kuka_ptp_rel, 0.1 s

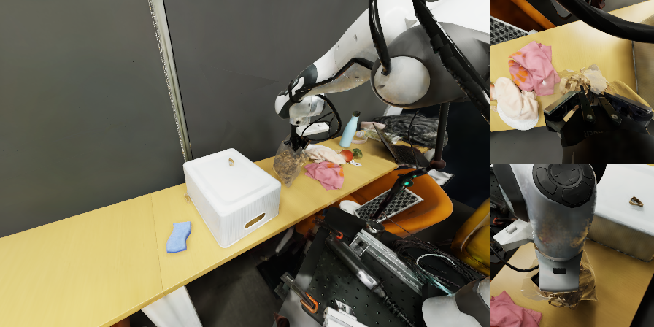R joints 8 44 -44 -95 30 122 -15, 571 -320 151, -11 -1 -99, 51 86 -7, 14. Camera 304 386 568, 54 -64 -55, -75 -66 2

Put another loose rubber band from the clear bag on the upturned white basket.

PTP_REL {A1 0.28, A2 -0.61, A3 -0.43, A4 0.07, A5 -0.41, A6 -0.70, A7 0.16}
GRIP(0.0)
